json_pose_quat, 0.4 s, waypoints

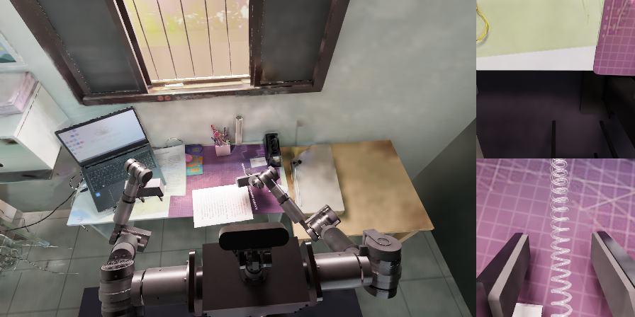R 594 -48 18, 58 11 -81, 17 -99 -1, 33. L 449 425 125, 0 0 -100, -1 -100 0, 80. Camera -159 38 1314, 56 -3 -83, -8 -100 -2
{"right": {"position": [0.594, -0.048, 0.018], "rotation": [0.031, -0.947, -0.078, -0.309], "gripper": 0.033}, "left": {"position": [0.449, 0.425, 0.125], "rotation": [0.000, -1.000, 0.005, 0.002], "gripper": 0.080}}

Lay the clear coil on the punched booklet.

{"right": {"position": [0.595, -0.049, 0.018], "rotation": [0.028, -0.947, -0.075, -0.311], "gripper": 0.023}}
